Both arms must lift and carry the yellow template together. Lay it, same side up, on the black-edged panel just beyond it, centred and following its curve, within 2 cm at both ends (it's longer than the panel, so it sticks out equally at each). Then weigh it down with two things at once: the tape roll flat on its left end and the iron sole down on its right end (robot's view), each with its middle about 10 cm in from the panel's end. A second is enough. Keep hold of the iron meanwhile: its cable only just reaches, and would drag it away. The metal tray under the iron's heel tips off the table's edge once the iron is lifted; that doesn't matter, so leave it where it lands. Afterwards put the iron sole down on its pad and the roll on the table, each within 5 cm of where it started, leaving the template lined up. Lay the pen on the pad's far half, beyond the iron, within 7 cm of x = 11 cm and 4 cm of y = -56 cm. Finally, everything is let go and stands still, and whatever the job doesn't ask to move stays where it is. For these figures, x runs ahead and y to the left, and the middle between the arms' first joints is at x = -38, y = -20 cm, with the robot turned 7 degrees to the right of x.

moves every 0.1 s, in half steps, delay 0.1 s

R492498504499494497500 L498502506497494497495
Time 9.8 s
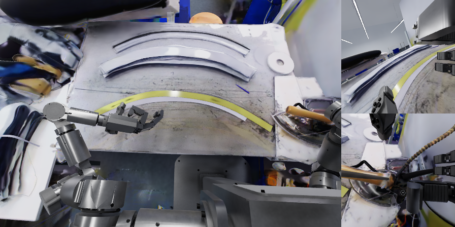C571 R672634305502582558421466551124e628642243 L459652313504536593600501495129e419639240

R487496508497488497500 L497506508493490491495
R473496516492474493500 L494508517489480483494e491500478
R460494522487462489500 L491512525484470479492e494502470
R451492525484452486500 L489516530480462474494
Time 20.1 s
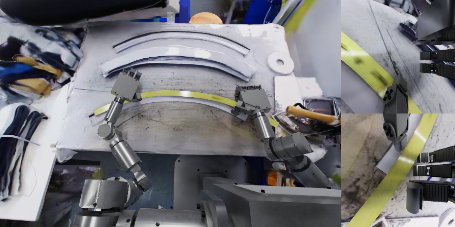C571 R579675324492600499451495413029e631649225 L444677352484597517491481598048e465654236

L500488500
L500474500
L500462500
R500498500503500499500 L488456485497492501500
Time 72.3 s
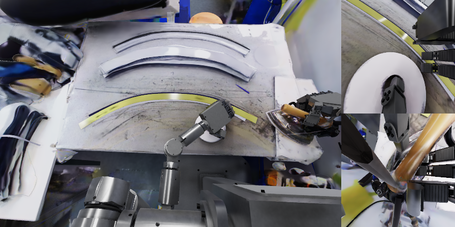C571 R640657300495588453452457424033e679645250 L548676308490599511550496586061e486648207

R501502498500500500526e487508493 L469470498499494502500
R500502500499500497520e482508491 L447464494499492502500
R500500500500500500508e485506495 L418466492502490501500
L396470489500486500500
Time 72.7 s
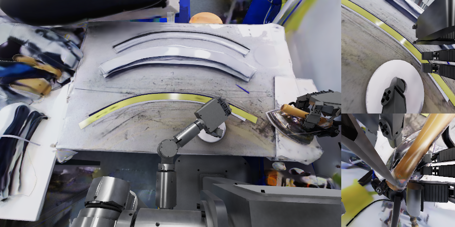C571 R640657301495589454452458423062e679645250 L539669308489599510546496589061e484649205

Re489504496 L383470489499484502500e462504470
Re485506495 L380470485502484501500
Re487506495 L378470485500484500500
Re489506496 L376470486499484502500
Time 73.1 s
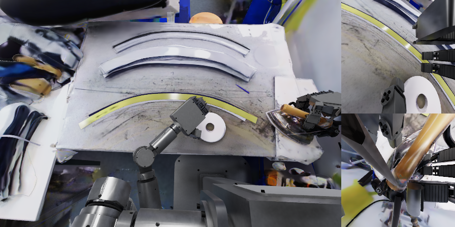C571 R640657300495589454452457424062e680645250 L514662305488599509535496594061e474650199

Re487506495 L375470488501484503500
Re487506495 L375470488501482503500
Re487506495 L390472487500486500500e451500489
Re487506495 L407476488500488500500e460498494
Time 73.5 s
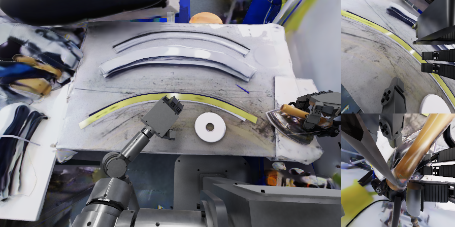C571 R640657300495589454452457424062e680645250 L487655302486599508523496597061e460651196

Re487506495 L434482494500492500500
Re487506495 L457490495499494502500
Re487506495 L480496497
Re487506495 L496500501
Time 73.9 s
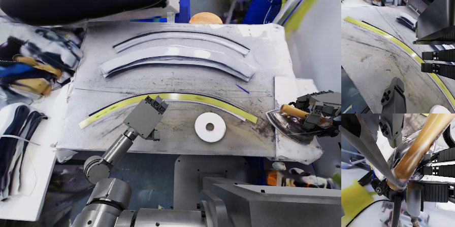C571 R640657300495589454452457424062e680645250 L475652301486599506517496598061e454651195

Re487506495
Re487506495
Re487506495
Re487506495
R499496502
R499492504
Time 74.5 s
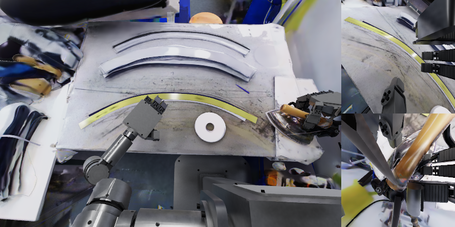C571 R640657300495589454452458424062e680645250 L475652301486599506517496598061e454650195

R499484510
R497474514
R493464521e457488532
R491458525e445486536
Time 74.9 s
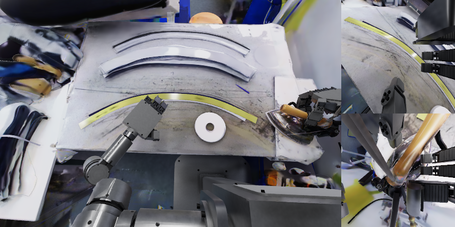C571 R640651303496589454452458423062e676642256 L475652301486599506517496598061e454650195

R474454527500496500500
R466454530501492496500
R444458533505480491505e431472539
R422458536507470486505e412474533
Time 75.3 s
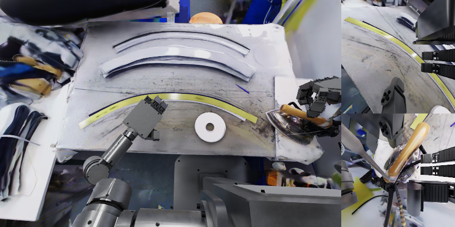C571 R634643309501589455455460421063e667637264 L475652301486599506517496598062e454650195

R402464538508466484508
R389468539507460481506
R392492547494464492518e409472504
R399514551482472502516e405480488
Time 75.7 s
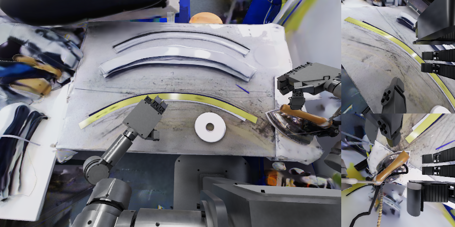C571 R613637318523589461473468409075e650630270 L475652301486599506517496598062e454650195

R413544550468484514533
R426562553459492520528
R447566543464496519522e424460486
R458562528471500517512e448462492
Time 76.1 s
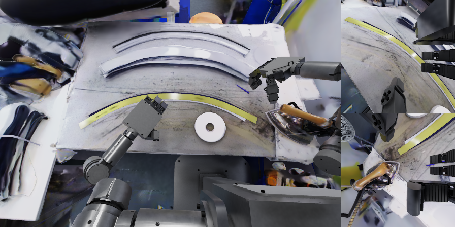C571 R596649329520578441488442420117e633624268 L475652301486599506517496598062e454650195

R474546514484500509505
R489532507495500502500
R497520501
R500510500e479496488
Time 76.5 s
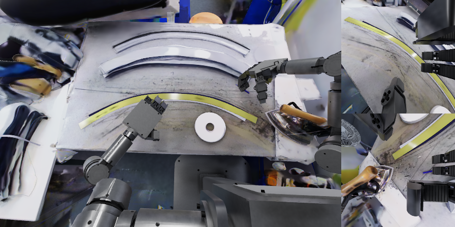C571 R593656332516575436490436424120e628620267 L475652301486599506517496598062e454650195

Re478492490
hold
hold
hold
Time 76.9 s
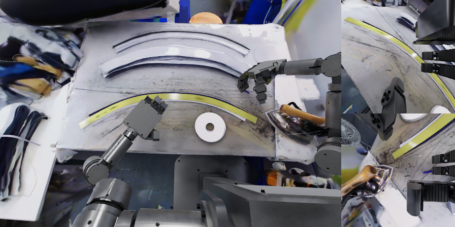C571 R593657332517574435490436424120e626620266 L475652301486599506517496598062e454650195

R500502500
R500506500
R501510503
R501514503
R502516501
R500516500e489500490
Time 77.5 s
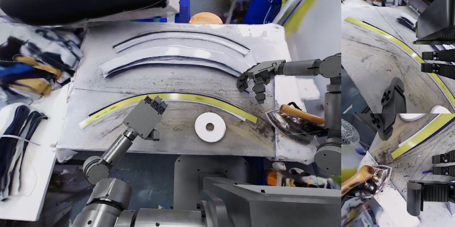C571 R593659332516575436491436423120e625621265 L475652301486599506517496598062e454650195

R503512499e487498489
R501508496
R507506492
R513504488
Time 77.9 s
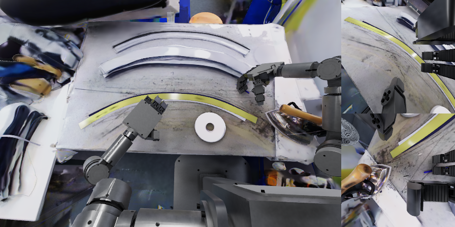C571 R594662332516575436490436423120e624622263 L475652301486599506517496598062e454650195

R517502483
R522502478
R524500479
R522502478
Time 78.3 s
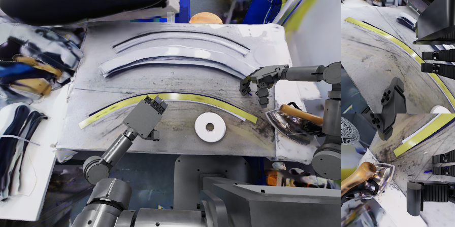C571 R598661328516575436491436424120e624625260 L475652301486599506517496598062e454650195

R522502478
R520502479
R516502484
R513502488
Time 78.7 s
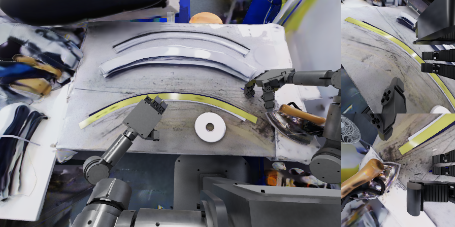C571 R603662324516575436491436424120e625628258 L475652301486599506517496598062e454650195

R507500492
R503500497
hold
hold
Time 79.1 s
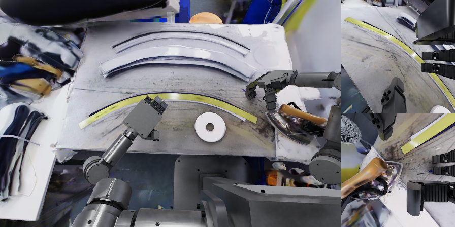C571 R604662323516575436491436424120e625629257 L475652301486599506517496598062e454650195

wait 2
R501502498
R503502497
R506502494
R510502491
R513502488
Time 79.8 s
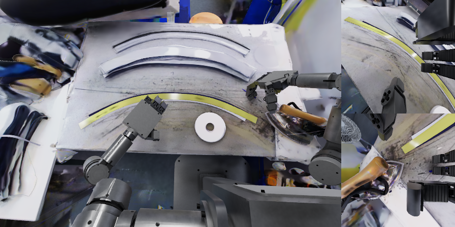C571 R605662322516575436491436423120e625630257 L475652301486599506517496598062e454650195

R515502486
R513500488
R510498489
R506494496
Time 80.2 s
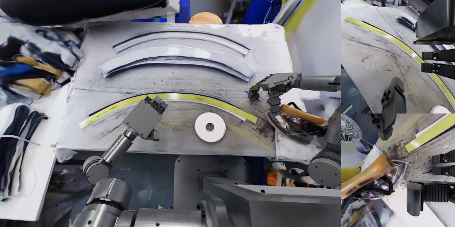C571 R607662319516575436491436424120e626630256 L475652301486599506517496598062e454650195

R503488499498498499500
R495482502495496496500
R488480504491494495500
R478480507489488490500
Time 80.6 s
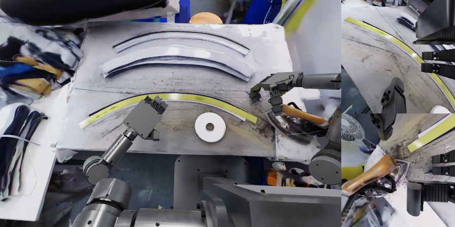C571 R607659319520572433491434426121e626627259 L475652301486599506517496598062e454650195

R471484509488484487500
R471490509485484488500
R485494505492492493500e500472523 Le501498498
R483498505492492493500
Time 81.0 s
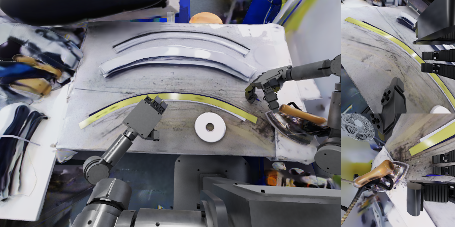C571 R602656321532563430492428431121e626619266 L475652301486599506517496598062e454650195

R483500505492490493500
R488502504494492494500
R494502504
hold
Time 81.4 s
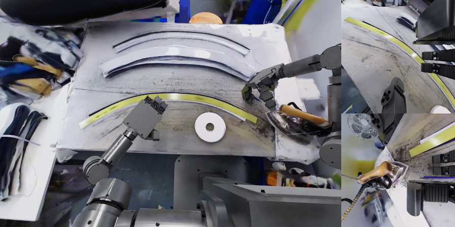C571 R600657322539558429493425435121e626615269 L475652301486599506517496598062e453650195

hold
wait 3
R501502498
R501504498
R501508498
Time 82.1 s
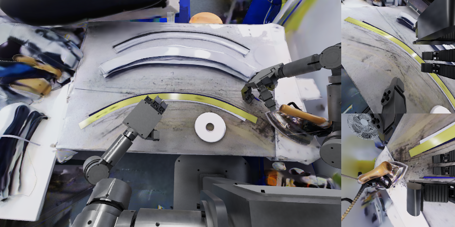C571 R600657322539558428493425435121e626615269 L475652301486599506517496598062e453650195

R503512497
R503512497
R503512499
R505508504
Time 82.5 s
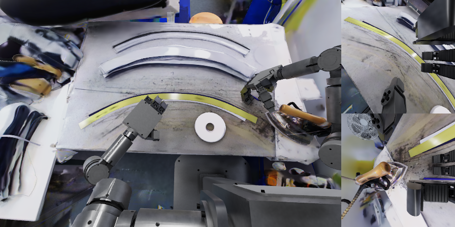C571 R599659321538558428493425435121e626616269 L475652301486599506517496598062e453650195

R506506506
R511502512500504500500
R513500517500508500500e495486502
R515500522500516500500e490484503
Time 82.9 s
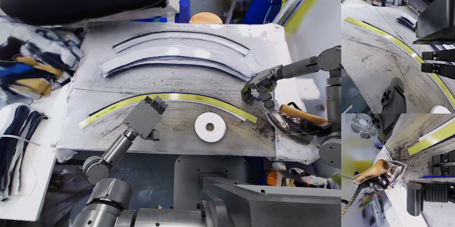C571 R601660323537559428492425435120e627615270 L475652301486599506517496598062e453650195

R515500524500524500500
R516500527500528500500
R516500527500532500500
R519500526501532498500
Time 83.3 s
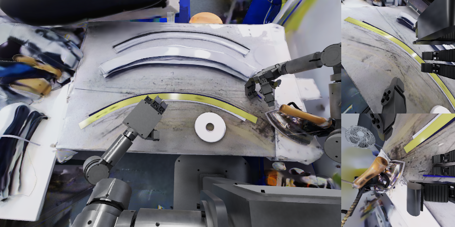C571 R604660329519559421478424438120e627612271 L475652301486599506517496598062e453650195

R519502524501530498500
R522502522501530498500
R522500522500530500500
R524500521500530500500
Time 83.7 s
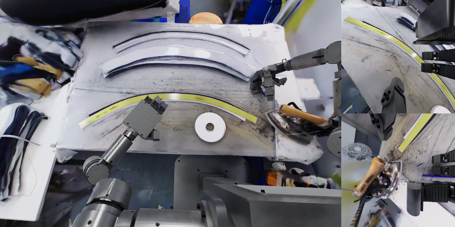C571 R608660334503559419466425444120e628611272 L475652301486599506517496598062e453650195

R527500520501532498500
R526500518501530498500
R524500515500528500500
R519500511500522500500
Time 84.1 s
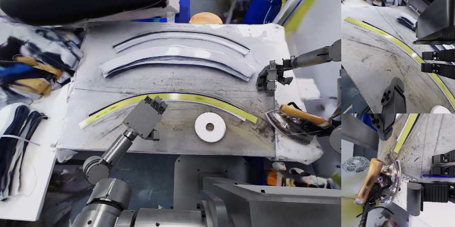C571 R613660338482559421452424455120e630611274 L475652301486599506517496598062e453650195

R516502508500518500500
R509502503500510500500
R506500500e515508505
Re515506505
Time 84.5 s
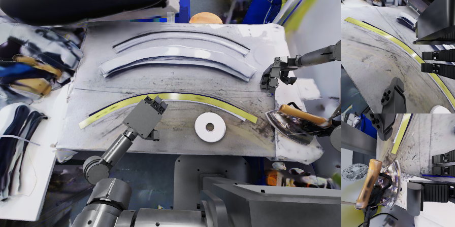C571 R615660339476559423449425459120e631611274 L475652301486599506517496598062e453650195

hold
hold
hold
hold
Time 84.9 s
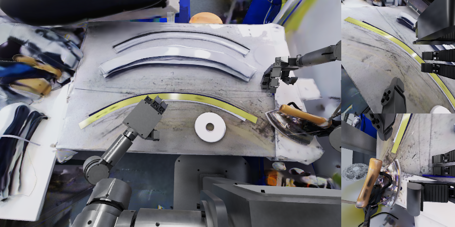C571 R616660339476559423449425459121e632611275 L475652301486599506517496598062e453650195

hold
R500502500500504500500
R504502501
R506500502500506500500
R506500502500510500500
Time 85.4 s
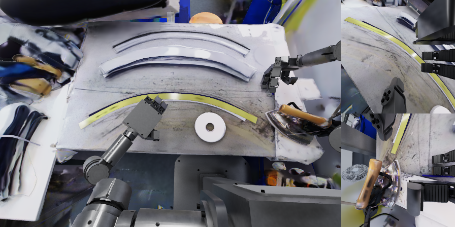C571 R616660340473559424448425460121e632612274 L475652301486599506517496598062e453650195

R508500501498510499500
R508502501500510500500
R508502501500506500500e514510503
R504502499500504500500e515508505
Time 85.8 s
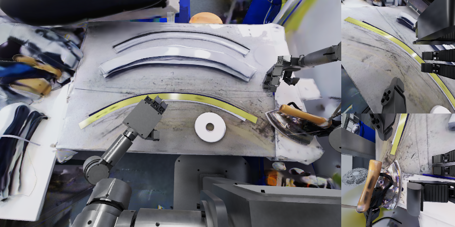C571 R617660340469559425446424463121e633612274 L475652301486599506517496598062e453650195

hold
R502500501
hold
hold
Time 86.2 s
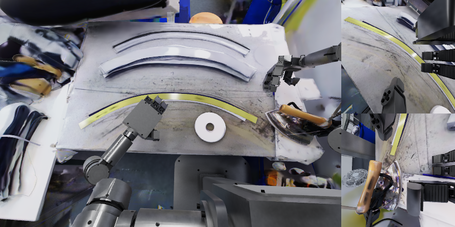C571 R617660340467559426445424464121e634613275 L475652301486599506517496598062e453650195

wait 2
R502500501
R502500501
R503498499
R503496499
R502496501
R502496501
R503496499
R503496499
